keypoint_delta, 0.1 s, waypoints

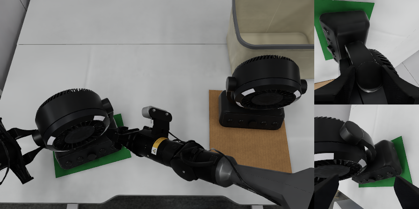R -97 681 255, -70 55 45, 66 75 10, 84. L -328 673 239, 37 71 59, -46 -41 79, 39. Camera 854, -1 89 45, 100 2 0

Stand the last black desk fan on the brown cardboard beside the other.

R507472529517529520524530455 L500500499510508485492492516
